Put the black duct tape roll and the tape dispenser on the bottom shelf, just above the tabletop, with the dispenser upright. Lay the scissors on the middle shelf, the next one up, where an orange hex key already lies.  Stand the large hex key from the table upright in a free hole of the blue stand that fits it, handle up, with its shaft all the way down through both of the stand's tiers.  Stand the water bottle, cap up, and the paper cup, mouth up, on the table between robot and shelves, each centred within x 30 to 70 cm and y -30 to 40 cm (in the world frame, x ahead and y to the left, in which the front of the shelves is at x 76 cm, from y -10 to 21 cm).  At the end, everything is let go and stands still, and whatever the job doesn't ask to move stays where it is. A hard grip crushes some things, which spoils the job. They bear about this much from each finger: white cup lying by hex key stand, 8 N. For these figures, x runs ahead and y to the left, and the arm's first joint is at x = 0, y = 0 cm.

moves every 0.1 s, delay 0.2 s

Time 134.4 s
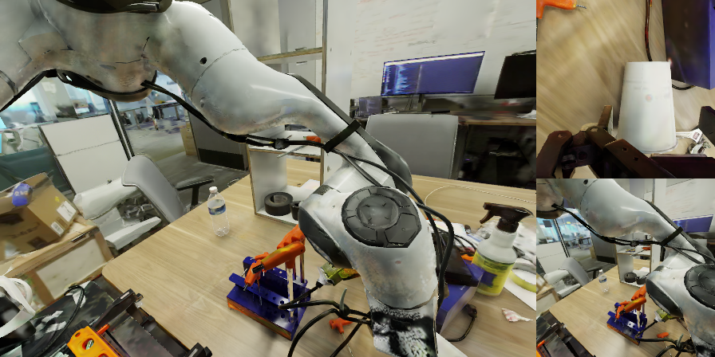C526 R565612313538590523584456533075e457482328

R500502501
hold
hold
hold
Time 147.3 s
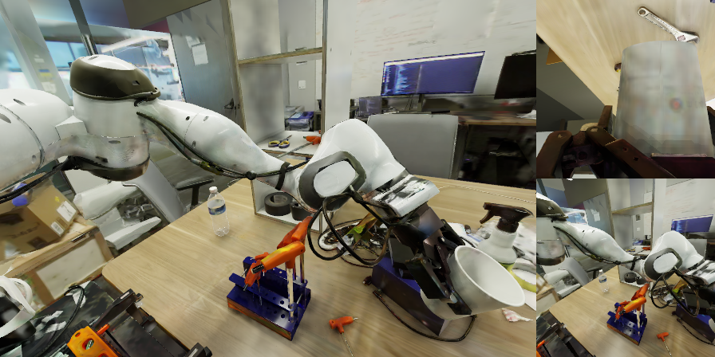C526 R580587307549571450571501570076e434513345

hold
hold
hold
hold
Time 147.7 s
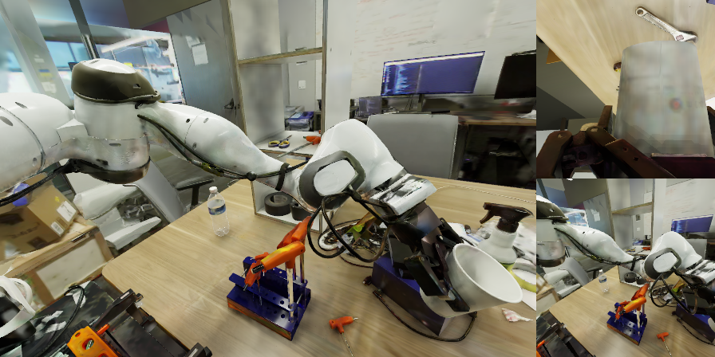C526 R581587308549571449571501570076e434514345

hold
R498498503
R495496506501499501500
R488490514502497501500
R482486521503495502500
R473481529503493504500e473467502
R465478532504492505500
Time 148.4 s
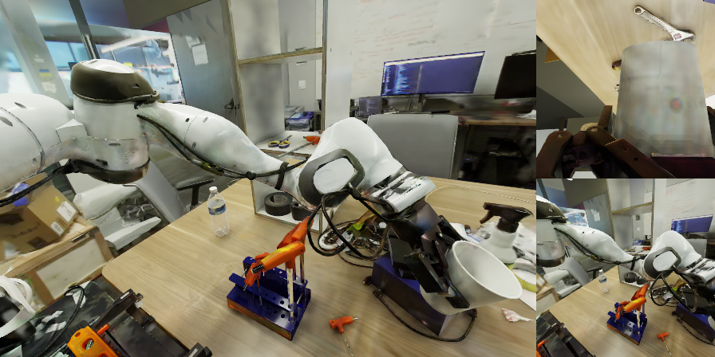C526 R580584311551570450570500572076e431513346

R465480528504493506500
R463479527505492507500
R463479526505492508500
R462478527504491508500
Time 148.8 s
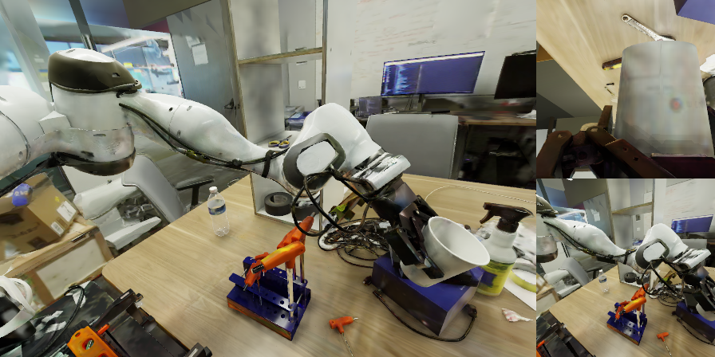C526 R574579320553572454566499575076e425508346

R469484520504492507500
R468484522504492507500
R466484523504492507500
R464481527504491507500
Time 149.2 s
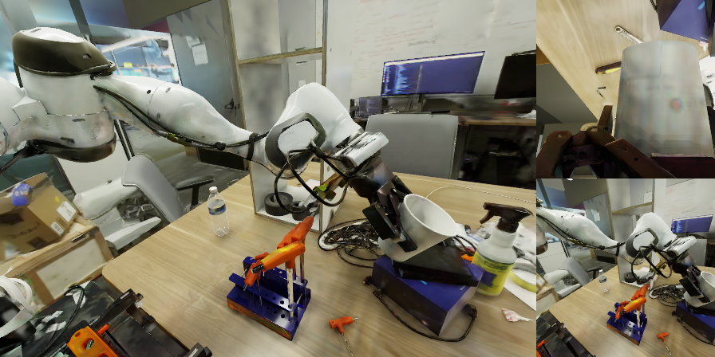C526 R566571329553575460561499579076e416500346

R469486521503492506500
R467485522503491507500
R467484523503491507500
R465481526504490507500
